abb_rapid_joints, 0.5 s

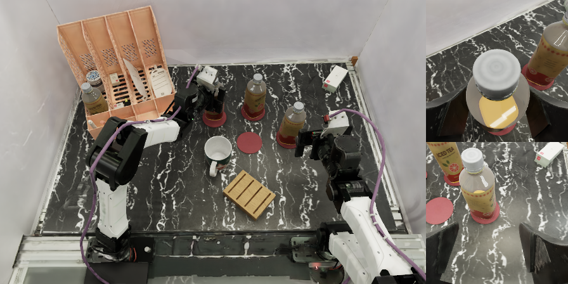R joints 3 43 22 4 -3 0, 298 -280 162, 95 9 -29, 10 -99 1, 91. L joints -29 116 69 36 3 2, 499 15 141, 83 -52 -19, -53 -85 -2, 69. Camera -178 -3 938, 51 3 -86, 0 -100 -3
T_ROB_R: MoveAbsJ [3.4,42.9,21.9,4.2,-2.7,-0.3], vmax, fine, tool0;
T_ROB_R: g_MoveTo 91.0;
T_ROB_L: MoveAbsJ [-29.4,115.7,68.6,36.2,2.8,1.6], vmax, fine, tool0;
T_ROB_L: g_MoveTo 68.9;

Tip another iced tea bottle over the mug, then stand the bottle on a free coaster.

T_ROB_L: MoveAbsJ [-28.9,115.6,67.9,38.1,4.0,0.7], vmax, fine, tool0;
T_ROB_L: g_MoveTo 27.4;
